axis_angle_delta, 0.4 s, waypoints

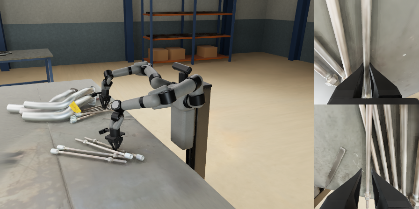R 399 -521 56, 17 14 -97, 6 -99 -14, 24. L 515 68 15, 0 0 -100, -88 -48 0, 13. Base. Camera 945 1417 795, -43 -84 -34, -89 46 0

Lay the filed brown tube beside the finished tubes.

right position: -0.1 0.1 -0.2; rotation: 0.46 0.77 -0.44 0.4; gripper: 2.4
left position: 0.0 0.0 -0.1; gripper: 0.0
base: 0.0 0.0 -0.1
